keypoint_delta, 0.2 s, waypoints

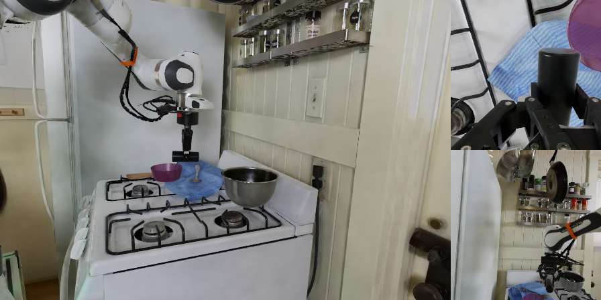R -131 201 946, -4 100 1, -17 -2 98, 38. Camera 361, 1 18 98, 100 -4 0

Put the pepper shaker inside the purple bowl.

R465507530500498535514500460
